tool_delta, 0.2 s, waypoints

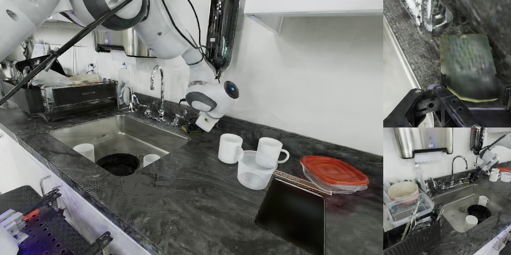R 43 348 852, -30 72 63, 90 0 44, 58. Camera 360, 3 37 93, 100 -8 0

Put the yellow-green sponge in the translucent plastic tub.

R500498499500500499460
